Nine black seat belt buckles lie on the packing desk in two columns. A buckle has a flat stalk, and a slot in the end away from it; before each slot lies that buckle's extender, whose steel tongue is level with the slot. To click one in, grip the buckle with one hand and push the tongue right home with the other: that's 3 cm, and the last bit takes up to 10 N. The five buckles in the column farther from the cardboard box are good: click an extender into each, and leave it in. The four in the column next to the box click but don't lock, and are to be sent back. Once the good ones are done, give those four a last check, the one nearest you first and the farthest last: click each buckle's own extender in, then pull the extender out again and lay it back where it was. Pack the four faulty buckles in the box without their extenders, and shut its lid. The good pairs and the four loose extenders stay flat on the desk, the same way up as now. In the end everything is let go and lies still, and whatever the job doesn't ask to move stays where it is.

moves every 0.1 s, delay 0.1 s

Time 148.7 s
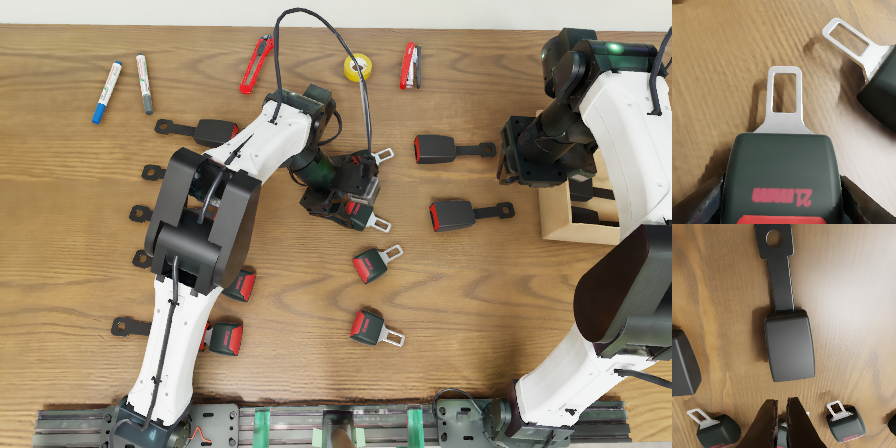C571 R579662326488599495501495400003 L521692324558572463456490411051

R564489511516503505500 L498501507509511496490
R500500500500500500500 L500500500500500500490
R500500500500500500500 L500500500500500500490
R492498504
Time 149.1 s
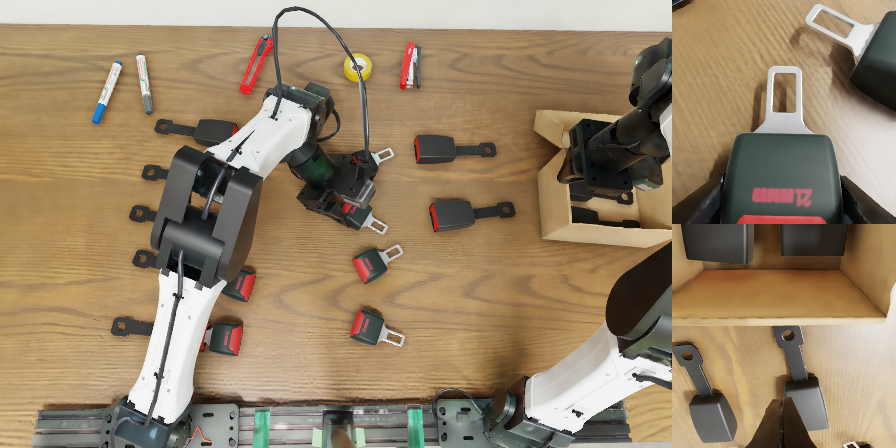C571 R598662326489599502494501400000 L521693325558572461447496415051

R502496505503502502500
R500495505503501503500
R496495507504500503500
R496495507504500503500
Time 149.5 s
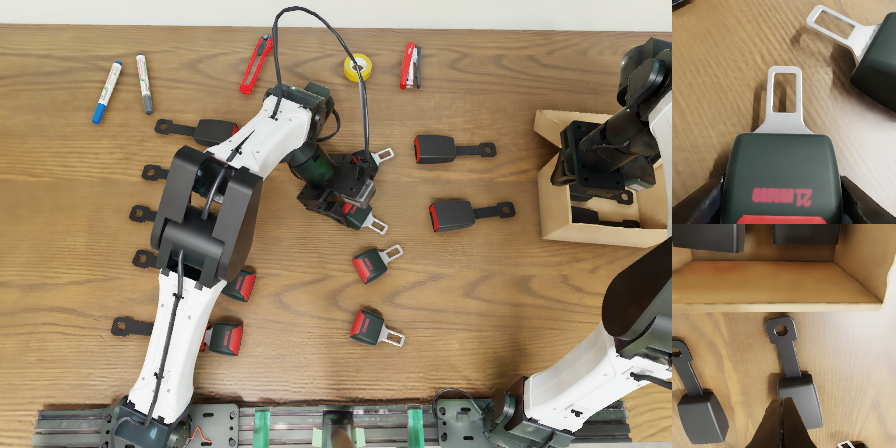C571 R597662326490600500494500400000 L521693325558572461448495415051

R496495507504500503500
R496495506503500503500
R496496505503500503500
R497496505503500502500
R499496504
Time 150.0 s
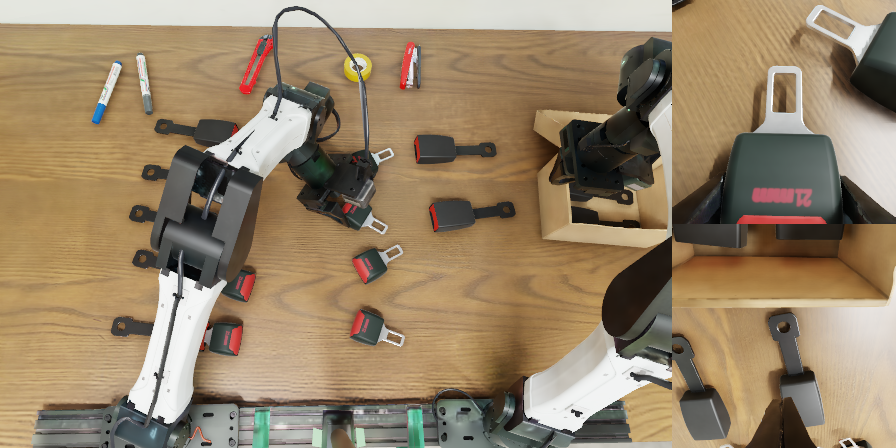C571 R597662326489599501494501400000 L521693325558572461448495415051

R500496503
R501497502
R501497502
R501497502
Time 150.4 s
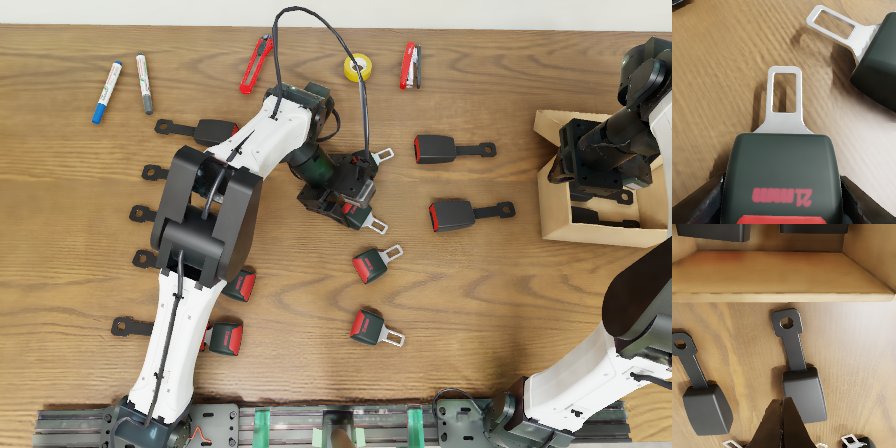C571 R596662327487599502494501400000 L521693325558572461448495415051

R491501501501498500540
R481506500500496501540
R458517495499493503540
R437528489497489505540
R423534485495488506535
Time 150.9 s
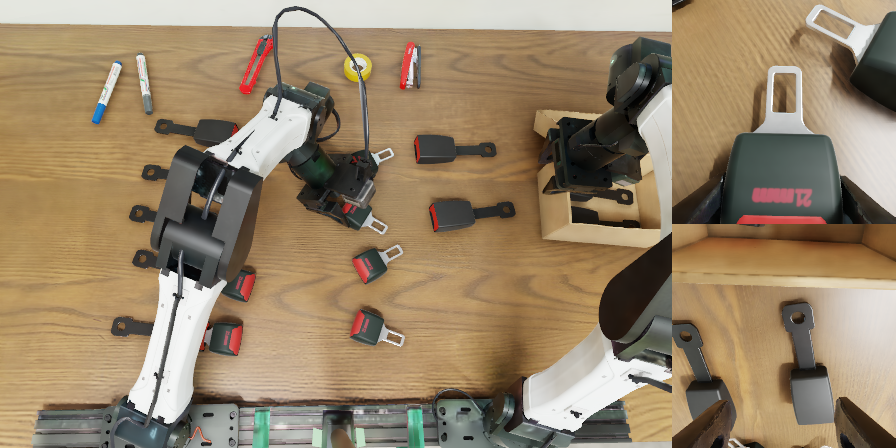C571 R591665329487599505498505400059 L521693325558572461447496415051

R423534484494489506516
R439528484495492505500
R454521485495495504500
R475513486496498502500
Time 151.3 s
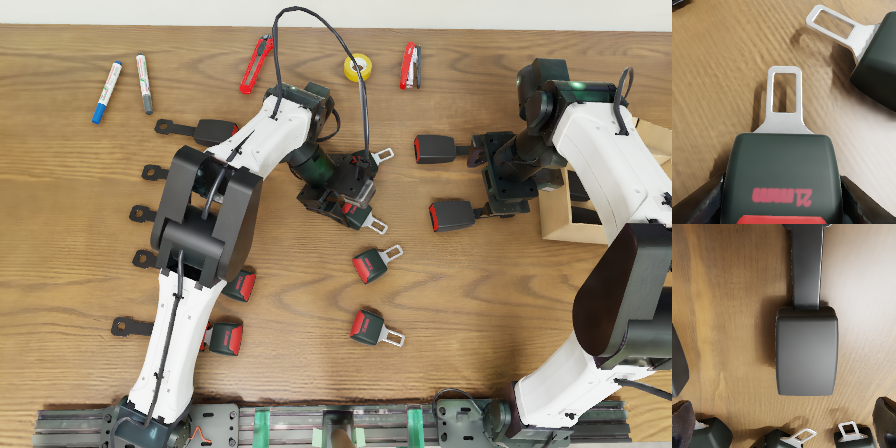C571 R568674327481598501512503401084 L521693325558572461447496415051

R487509488496500501500
R493507489496500500500
R494506490497500500500
R494506490497500500500
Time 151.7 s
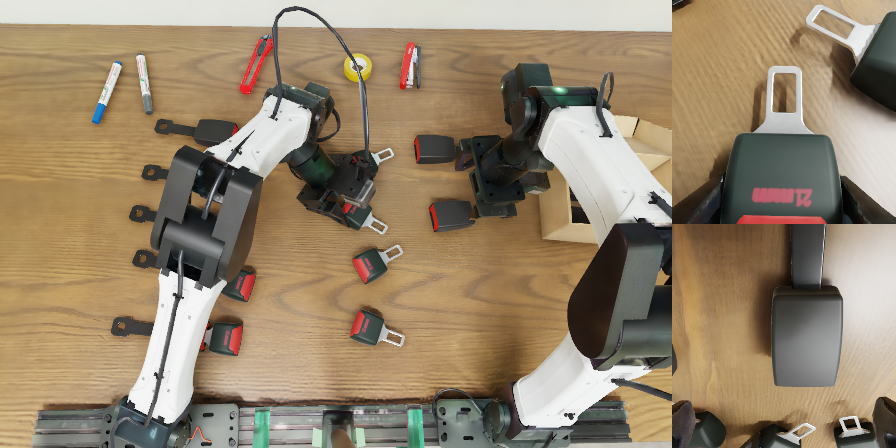C571 R565676327480598500513503401084 L521693325558572461447496415051

R494506490496500500500
R495504492
R497502495
R499502496
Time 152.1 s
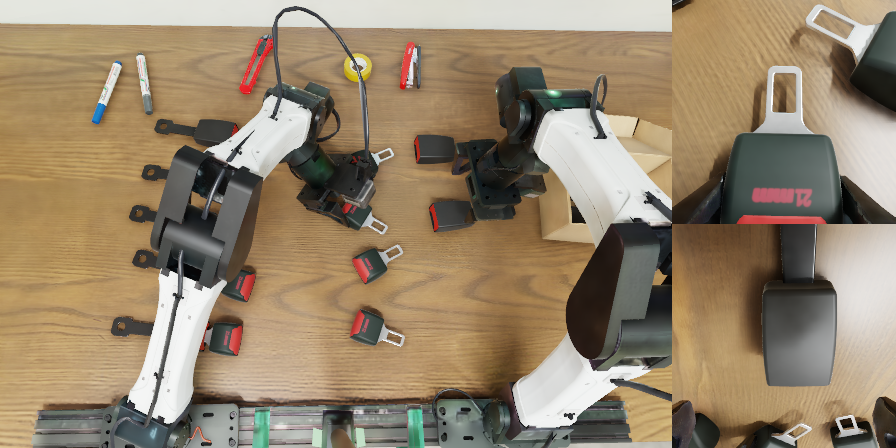C571 R564677325480598498513501401084 L521693325558572461447496415051

R500501497
hold
hold
hold
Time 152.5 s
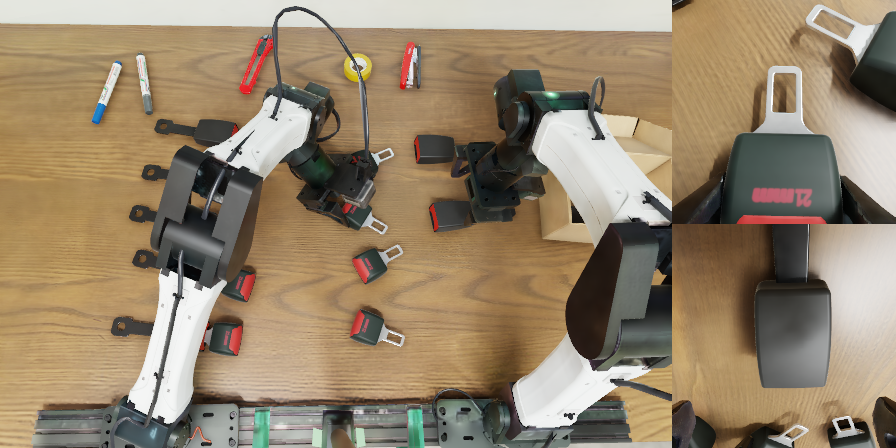C571 R564677324480598497512500401084 L521693325558572461447496415051

hold
R501506499500498499500
R502514497499497498500
R502526496499497498500
R502535498499496498500
R503536498498497498500
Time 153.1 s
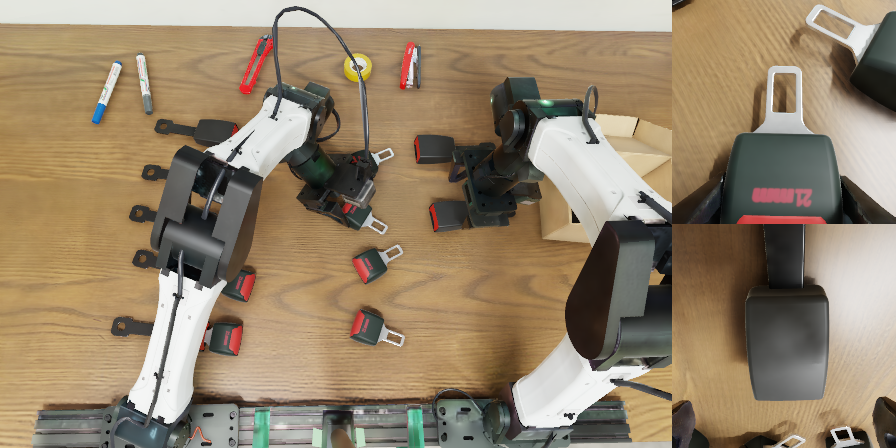C571 R564681324480598498513500401084 L521693325558572461447496415051

R503535498497497498500
R503530497496498498500
R503524497496498498500
R503518498497498498500
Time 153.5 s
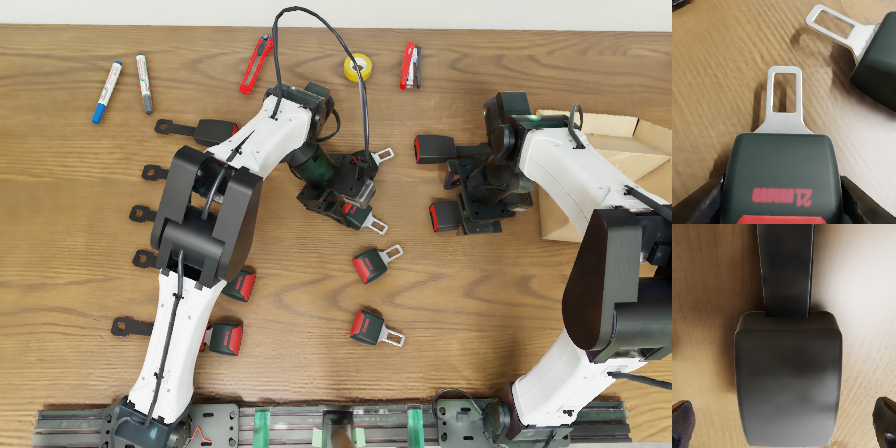C571 R564688323480598498514500401084 L521693325558572461447496415051

R503515499498498498500
R503514498497498498500
R503513498497498498500
R503513498497498498500
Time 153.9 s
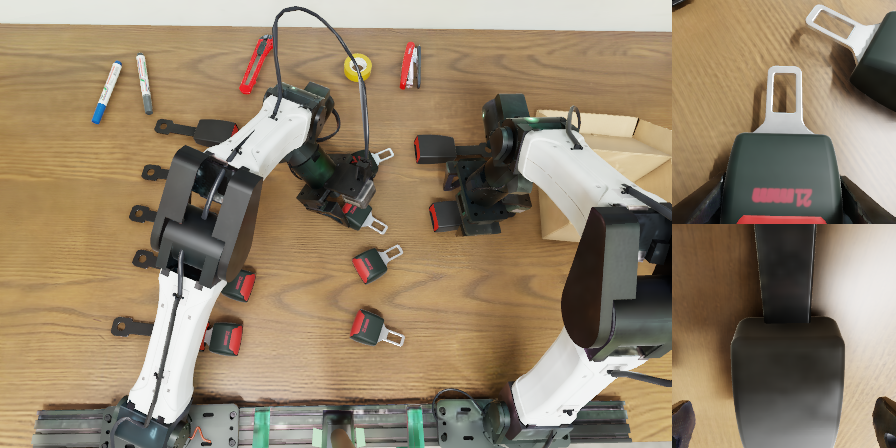C571 R564689323480598498514501401084 L521693325558572461447496415051

R503513498497498498500
R503510499498498498500
R502505500
R501502501
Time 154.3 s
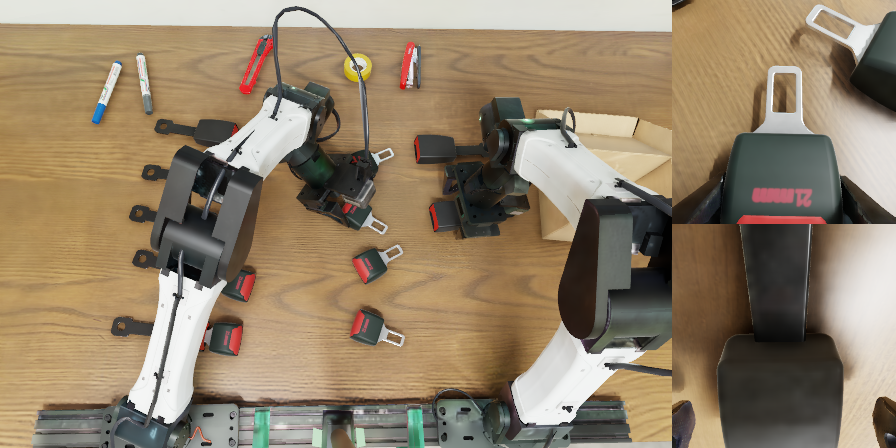C571 R564692323481598495515498401084 L521693325558572461447496415051

hold
hold
hold
hold
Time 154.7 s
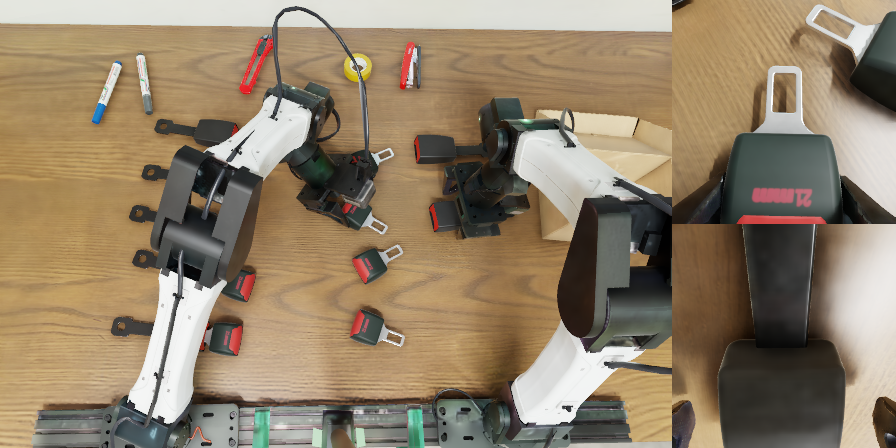C571 R564692323482598495516498401084 L521693325558572461447496415051

hold
R500499500500501500460
R500499500500501500460
R500499500500500500460
R500499500500500500460
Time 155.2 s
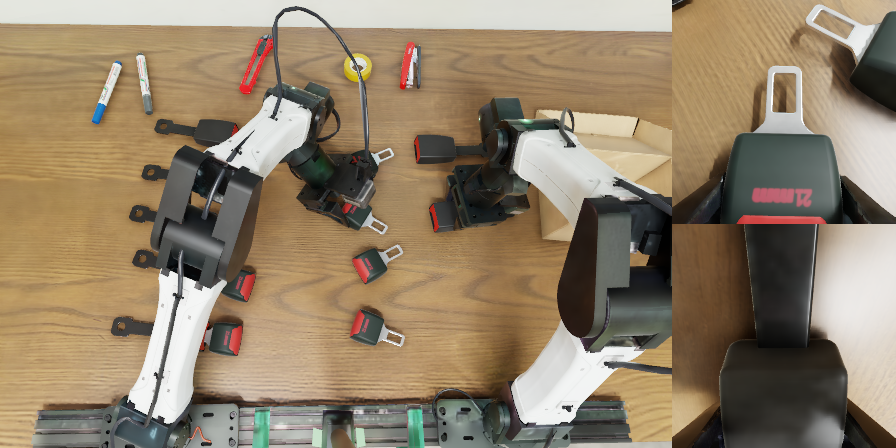C571 R564692323482598495516498401049 L521693325558572461447496415051

R500500500500500500460
R500500500500500500460
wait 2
R500492500
R500484500
R500464502
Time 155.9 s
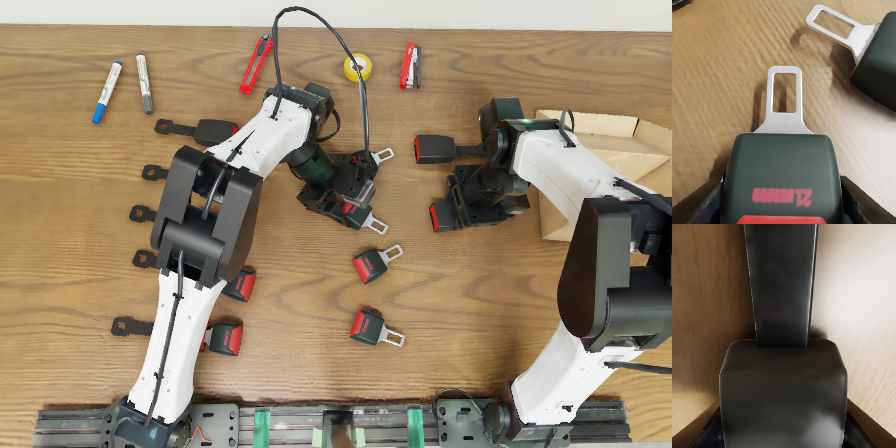C571 R564692322482598494516497401049 L521693325558572461447496415051

R500444507503500500490
R502424517508501501490
R503411520512501501490
R518412520514503501490
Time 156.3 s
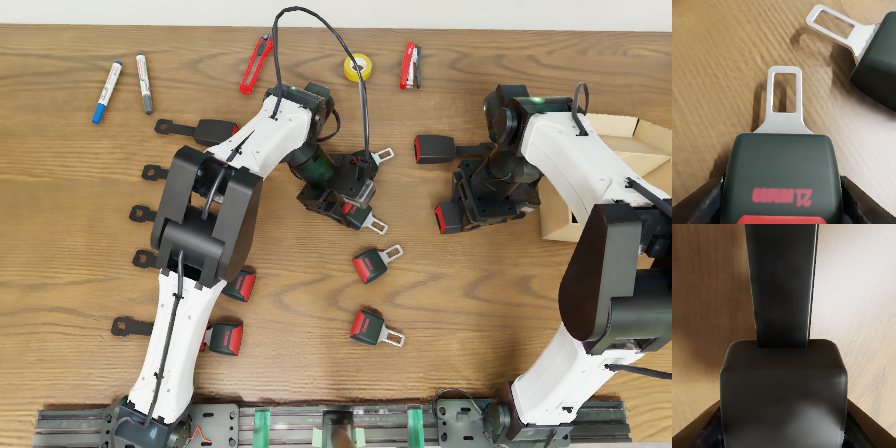C571 R565680319483597485516488402049 L521693325558572461447496415051

R531419519515505501490
R554446517516508501490
R569467516516510501490
R577480513516510501490
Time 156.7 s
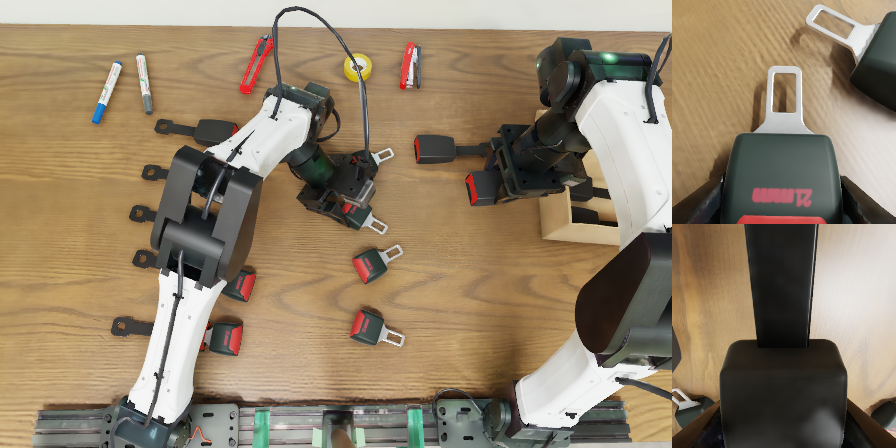C571 R575663324482598494509496401049 L521693325558572461447496415051

R577483514517509501490
R574485514516508500490
R572486514515508500490
R557488515513505500490
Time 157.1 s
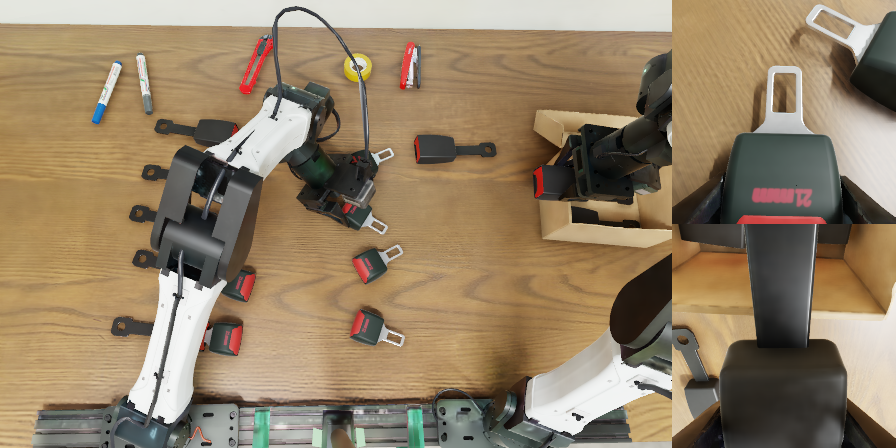C571 R602662326483598508495507400049 L521693325558572461447496415051

R543491512511503501490
R522489510508501501490
R510487510508500501490
R505486510507499500490
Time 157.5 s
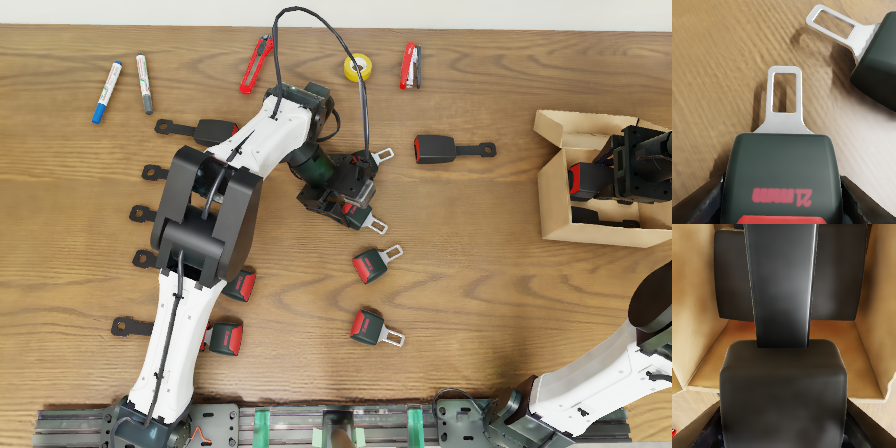C571 R614663327484598514490512401049 L521693325558572461447496415051

R505486509507500500490
R505486508506500500490
R505486508506500500490
R505488506505500500490
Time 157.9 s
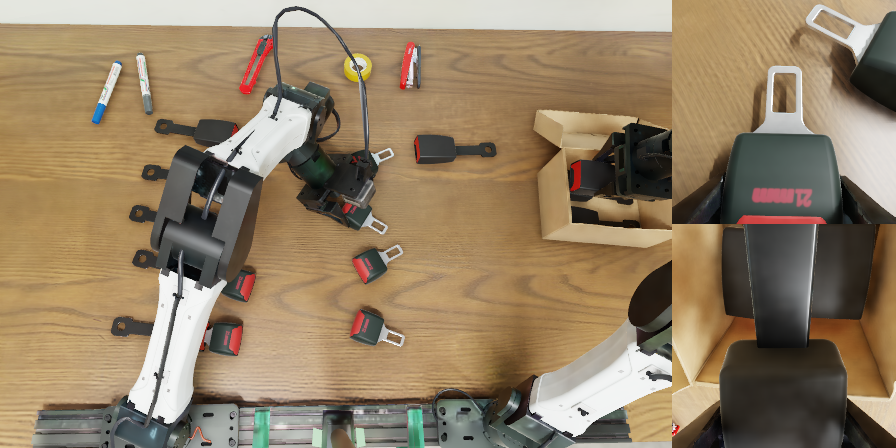C571 R614662328483597516491514401049 L521693325558572461447496415051

R503493503503501500490
R502496501
R501497500
R501497500
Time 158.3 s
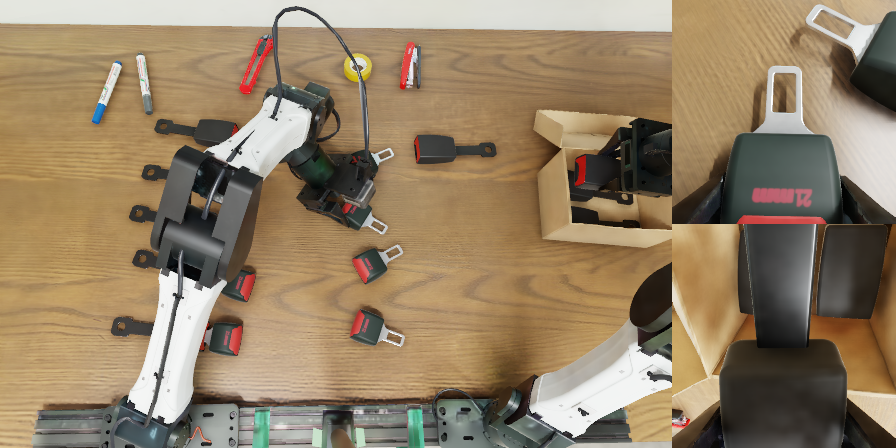C571 R615660329483597518490517402049 L521693325558572461447496415051

R501497500
R500497500
R500497500
R500497500
R500497500
R500498500
R500497500
R500498500
R502500499503500500490
R505502497504499500490
R510511497507499501490
R511521496507498503490
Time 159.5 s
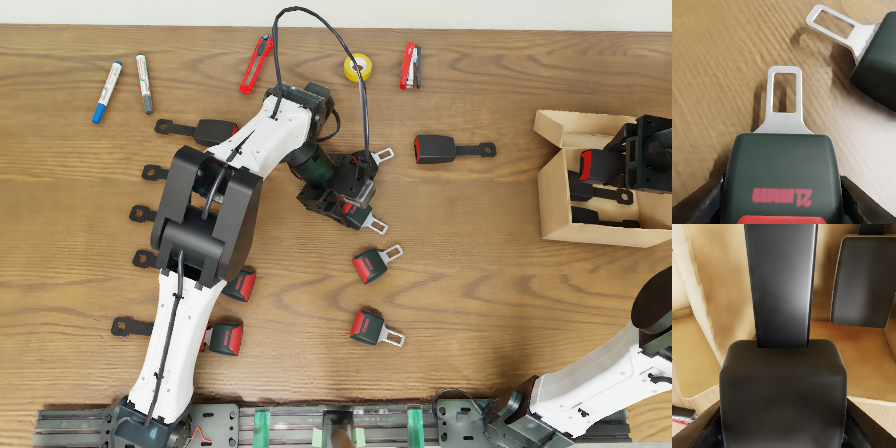C571 R618659331485596525490523403049 L521693325558572461447496415051

R505534500506497504490
R496541503503497505490
R488543506500497506490
R485544507497498507490
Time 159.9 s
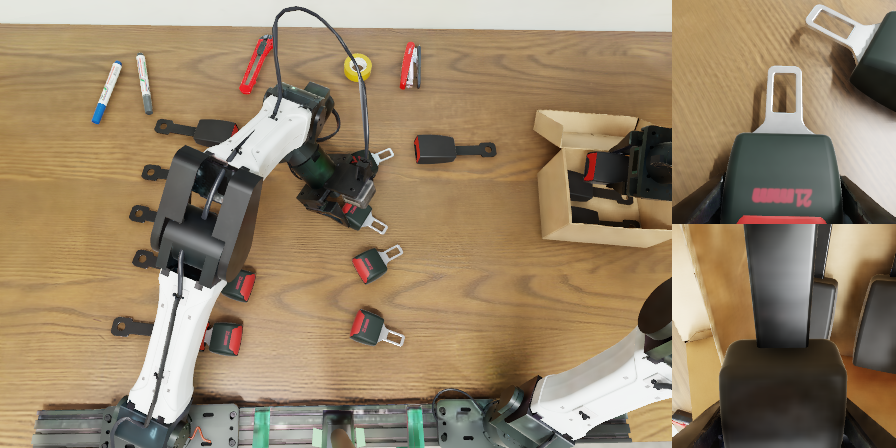C571 R623666334487593535490534407049 L521693325558572461447496415051

R486545504495498507490
R486548500494498508490
R487542497494498507490
R489535496495499507490
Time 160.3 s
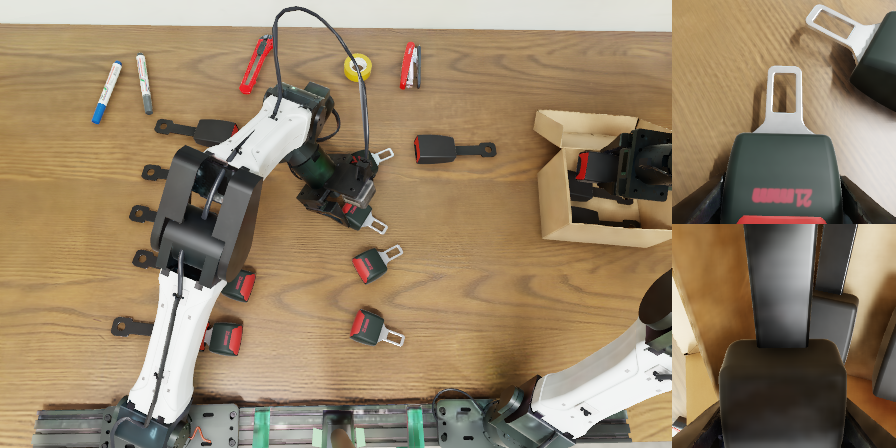C571 R624672337486592538490536407049 L521693325558572461447496415051

R488529494495499506490
R488526494494499506490
R488525493494499506490
R489524493494499505490
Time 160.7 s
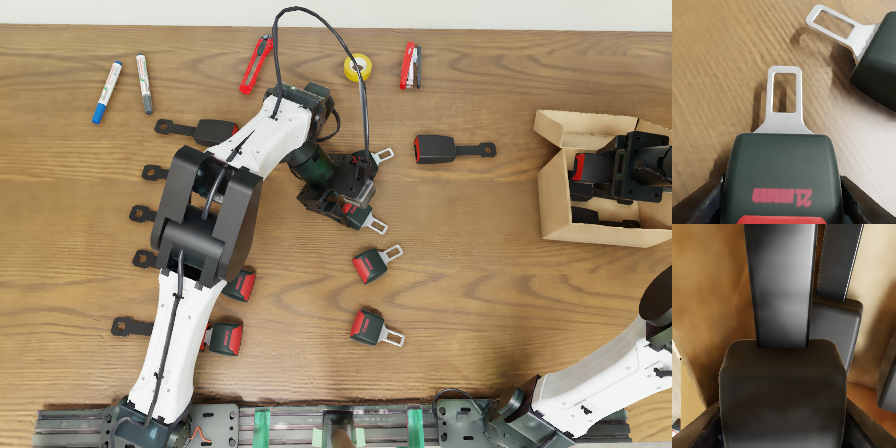C571 R624674338485591538490537408049 L521693325558572461447496415051

R489524493494499505490
R489524493494499505490
R490521494495499505490
R492513496497499503490
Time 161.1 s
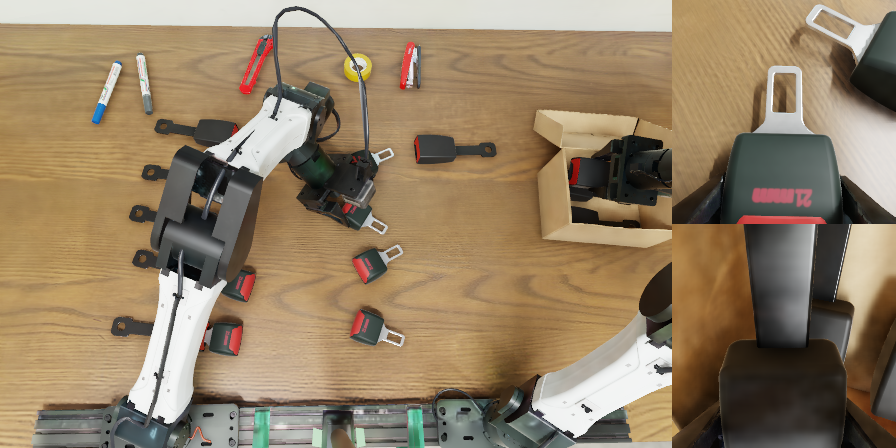C571 R622678336482592535489534407049 L521693325558572461447496415051

R495504499
R497500501
hold
hold
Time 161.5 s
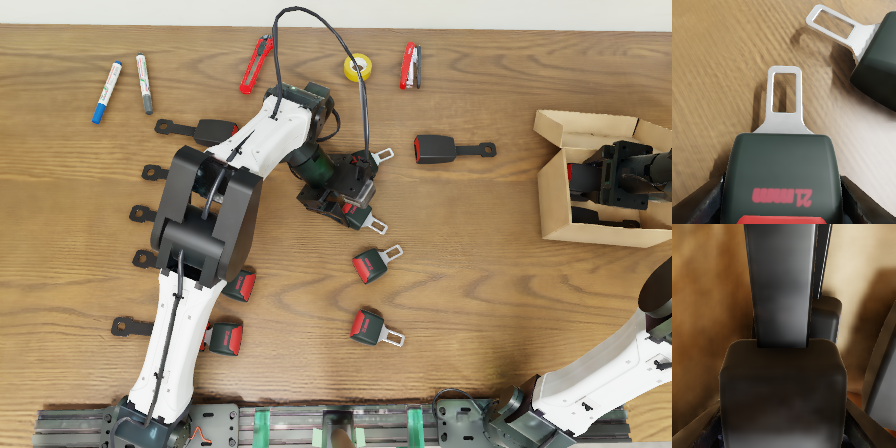C571 R621681336480592533489532406049 L521693325558572461447496415051

hold
hold
R500499500500500500514 L500500500500500500522
R500499500500500500513 L500500500500500500522
R500498500500500500512 L500500500500500500519
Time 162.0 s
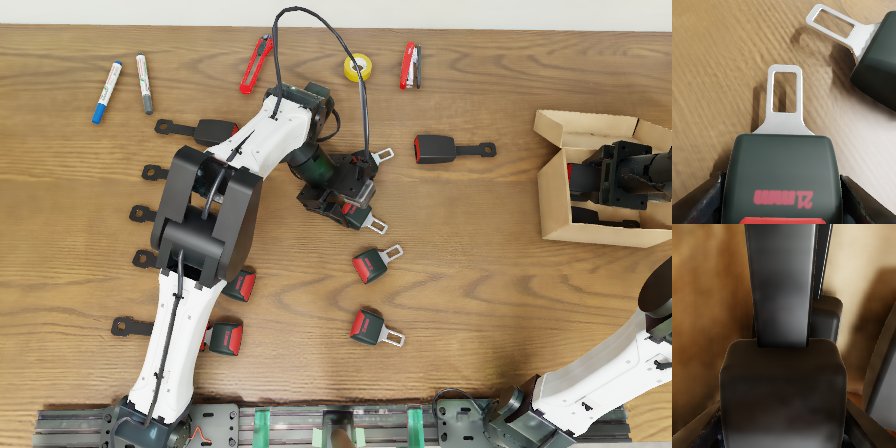C571 R621681336480592533489532406055 L521693325557572461447496415062

hold
hold
hold
hold
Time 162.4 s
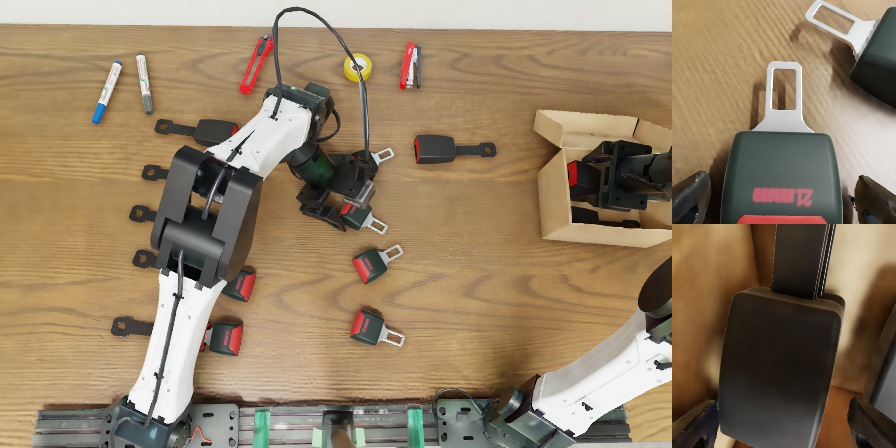C571 R620681336479592534489532406061 L520693325557572461447496415072

hold
R502494500 L501496501
R502489500 L500493503
R503474498498500499500 L499483506
R504460497497500499500 L497475511
R500447494491500497500 L495468516502496498500
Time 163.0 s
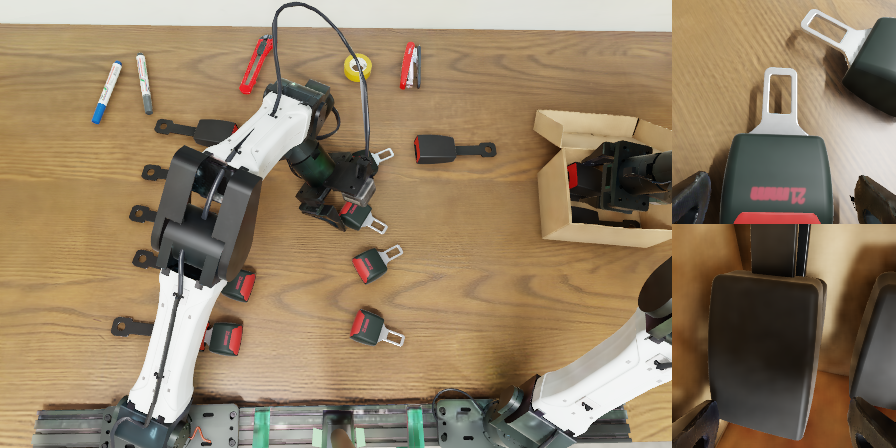C571 R619678333476593529488526404061 L520690325556572459448493415072

R493442489484499496500 L494465518503492498500
R470460494483498494500 L498471520503482498500
R452486503485498492500 L504471523503474498500
R438510508485499494500 L507469521501468498500
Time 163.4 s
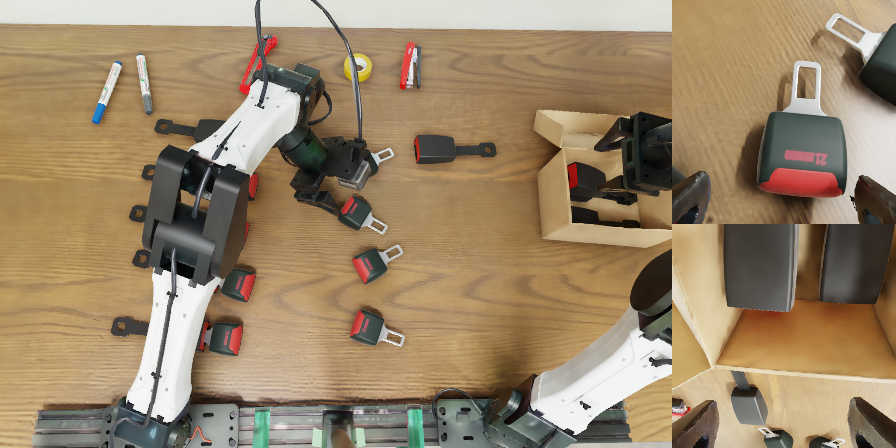C571 R611660331476596513492512401061 L518686331560573468456497410072

R437514512487500495500 L507470517497466498500
R444521520491501495500 L506475515494464498500
R449528528493501496500 L505480514492463499500
R450531535495500497500 L504482514492463500500
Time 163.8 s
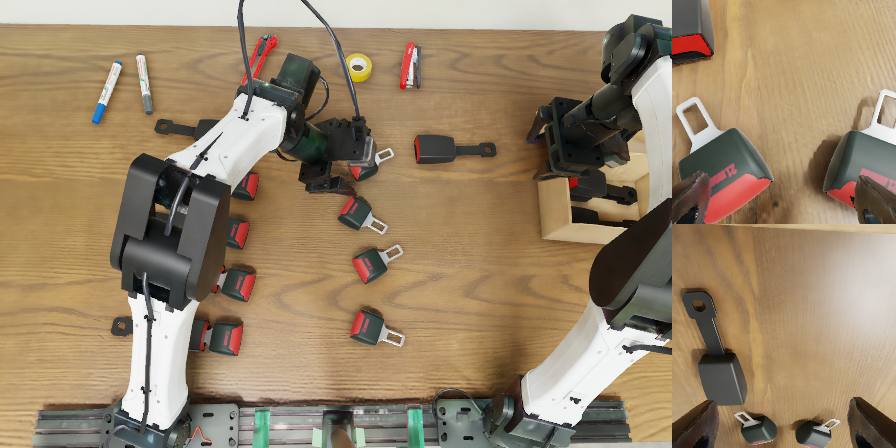C571 R587663336479598501499501400061 L521682340570571493487504401072

R450531540498500497500 L504483515493462501500
R450529540499499498500 L505483514495465501500
R450529539499499498500 L504484513496467501500
R462524532 L501485510497473501500
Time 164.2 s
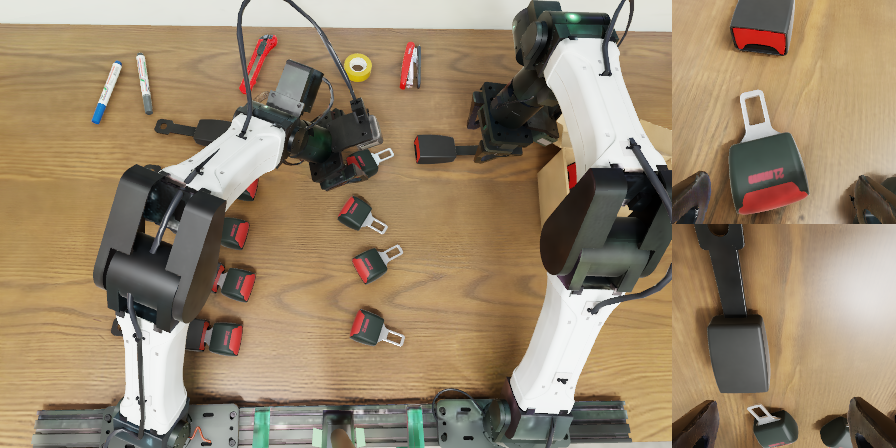C571 R570670347480598498504499400061 L523681345570571513517501402072

R473521522498501498500 L499486508498478501500
R490514512498502498500 L498485505500486500500
R500509507499502498500 L499484503501491500500
R505507503499502498500 L500483501502495500500
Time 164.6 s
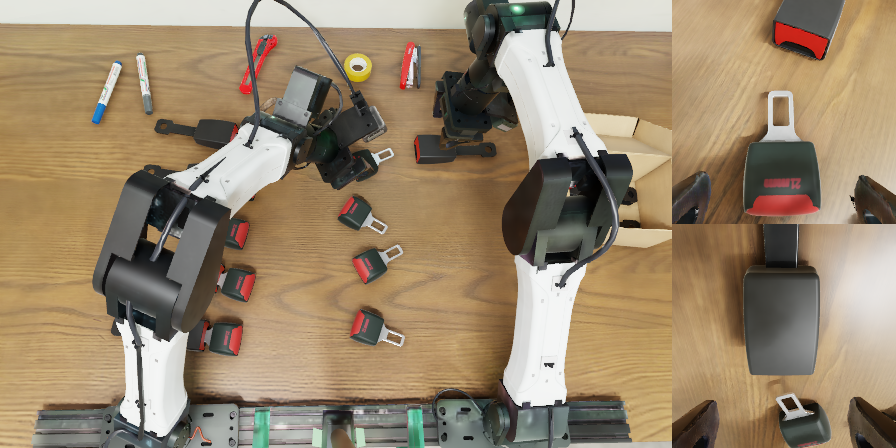C571 R557676356480598498506499400061 L523681348564573525539497408072

R505507502 L500482500503497500500
R505508501 L501481500504498500500
R505507501 L501481500504499500500
R505507501 L502484499504499499500
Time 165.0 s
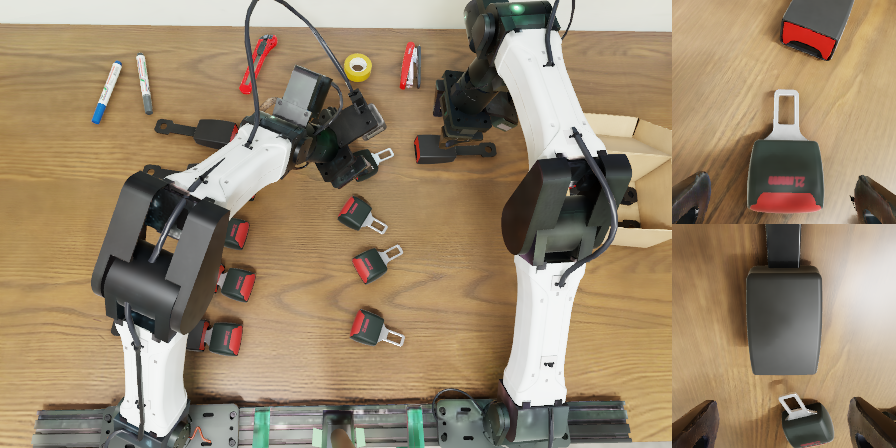C571 R557676356481598498505499400061 L523680349563573527542497409072

R504506501 L501491499
R503503500
L499503499
L500502500
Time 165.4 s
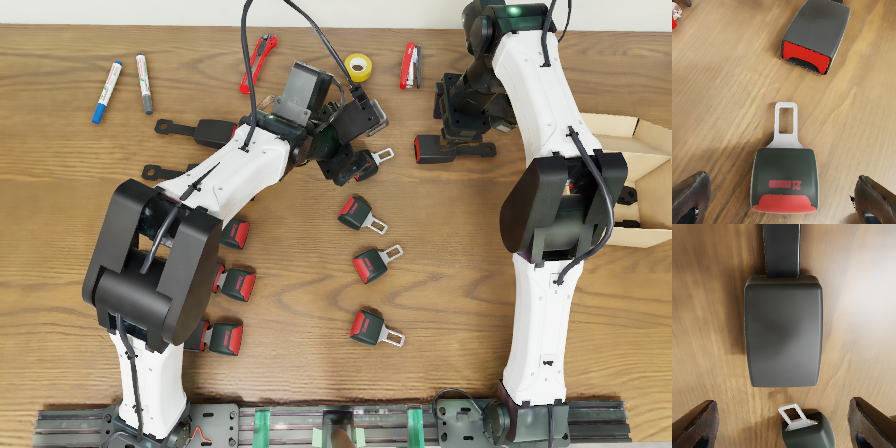C571 R558678356482598497505498400061 L523677348563572529542499409072

hold
hold
hold
R502506500500499500523 L502508501
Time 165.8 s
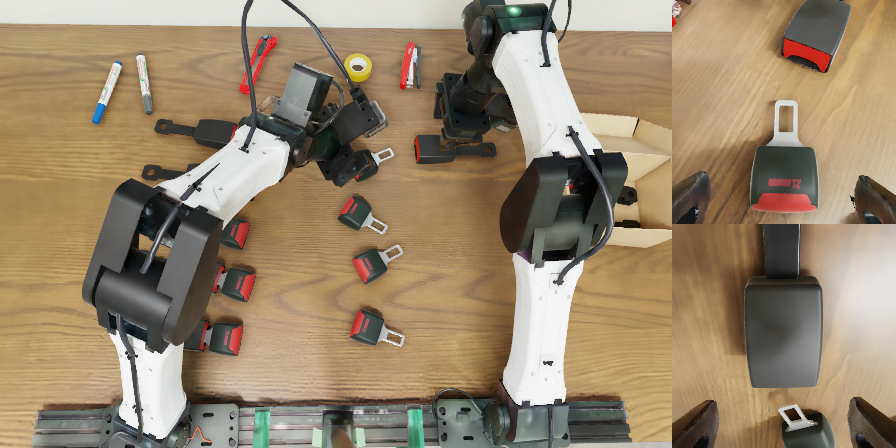C571 R558678356482598497505498400061 L523677348563572529542499409072

R504513499500499500523 L504515501
R505526498499499500511 L504531499
R506536495 L502546497496500502500
R506533495 L500554495494500503500
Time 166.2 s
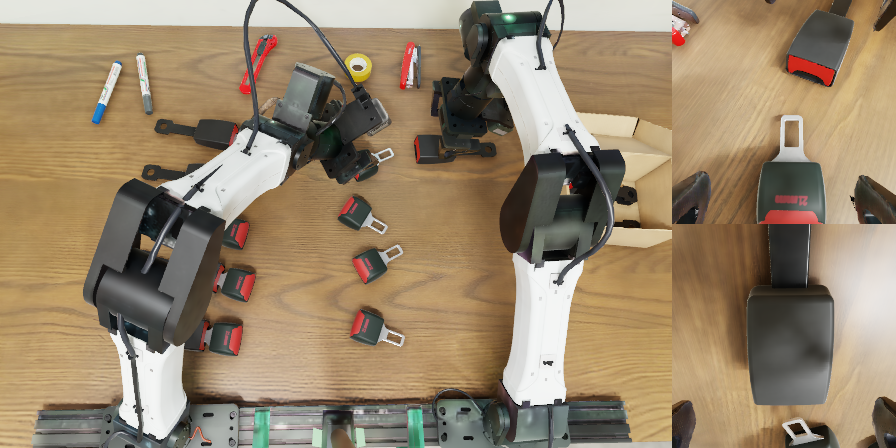C571 R558683357482598498505499400084 L525677350565568533542503409072

R506528494 L497556494493500504500
R506520495 L497544494494500503500
R506516495 L498533495496500502500
R506511495 L498525496496500502500
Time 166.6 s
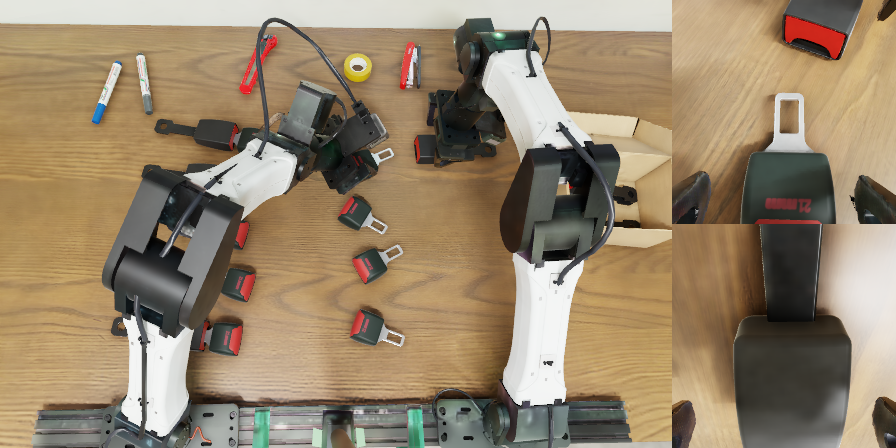C571 R558690357482598498505499400084 L525687350565570531542502409072

R505510496 L498523495495500502500
R505509495 L498523495495500502500
R505509495 L498522495495500502500
R506509495 L498522495495500502500
R505509495 L498522495495500502500
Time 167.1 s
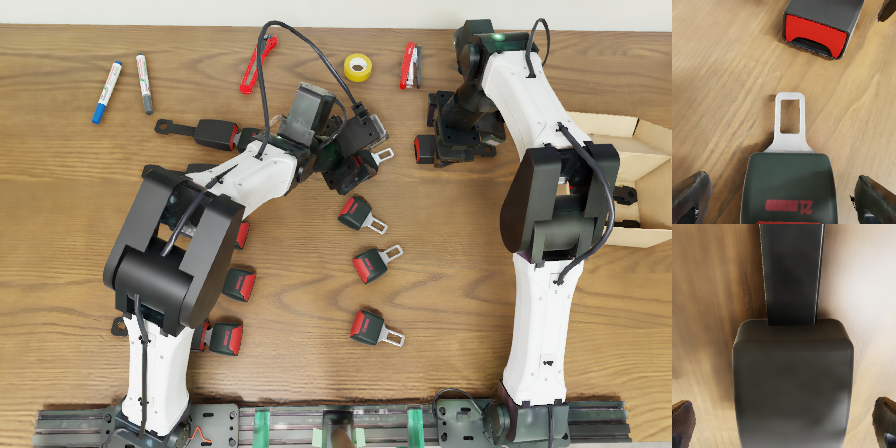C571 R558691357482598498505499400084 L525688350565569531542502409072

R505506496 L498518496496500502500
R503504498 L499510498
R501503499 L500503499
hold
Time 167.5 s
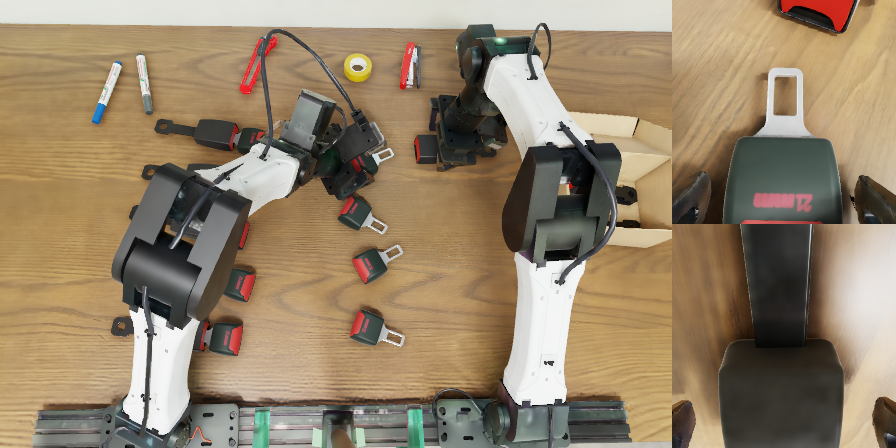C571 R559692356482598496506497400084 L525693349564572529542499409072

hold
hold
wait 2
R500500500500500500460 L500500501500500500460
R500500500500500500460 L500499501501500500460
